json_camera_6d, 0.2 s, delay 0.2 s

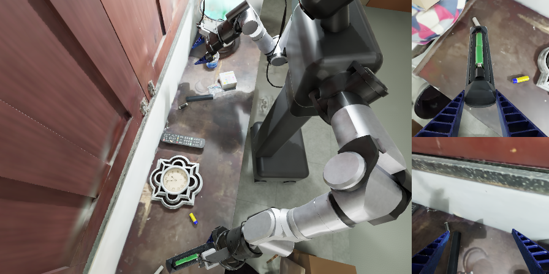R -54 -400 984, -83 33 45, -13 -90 41, 103. L 18 401 719, -55 51 66, -37 -86 36, 49. Camera 964, 0 -39 -92
{"right": {"position": [-0.054, -0.400, 0.984], "rotation": [-0.539, -0.278, -0.795, -0.134, -0.903, 0.407], "gripper": 0.103}, "left": {"position": [0.018, 0.401, 0.719], "rotation": [-0.752, 0.048, -0.658, -0.370, -0.857, 0.360], "gripper": 0.049}}

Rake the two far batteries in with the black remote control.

{"right": {"position": [-0.054, -0.400, 0.984], "rotation": [-0.539, -0.278, -0.795, -0.134, -0.903, 0.407], "gripper": 0.103}, "left": {"position": [-0.048, 0.427, 0.730], "rotation": [-0.748, 0.065, -0.661, -0.388, -0.851, 0.355], "gripper": 0.037}}
